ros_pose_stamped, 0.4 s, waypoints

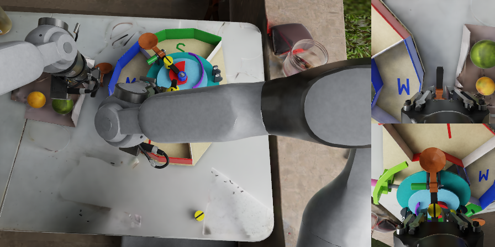R 494 22 173, 60 -21 -77, 33 94 0, 26. L 567 261 71, 26 0 -96, 3 100 0, 22. Camera 122 -27 896, 37 1 -93, 4 -100 0
right_pose: {position: {x: 0.4944, y: 0.0220, z: 0.1734}, orientation: {x: 0.156, y: 0.928, z: -0.058, w: 0.332}}
right_gripper: {position: 0.0260}
left_pose: {position: {x: 0.5673, y: 0.2613, z: 0.0712}, orientation: {x: 0.014, y: 0.991, z: 0.000, w: 0.134}}
left_gripper: {position: 0.0216}

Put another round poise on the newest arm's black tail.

right_pose: {position: {x: 0.4944, y: 0.0220, z: 0.1694}, orientation: {x: 0.150, y: 0.939, z: -0.053, w: 0.303}}
right_gripper: {position: 0.0000}
left_pose: {position: {x: 0.5678, y: 0.2616, z: 0.0713}, orientation: {x: 0.013, y: 0.991, z: 0.003, w: 0.131}}
left_gripper: {position: 0.0209}
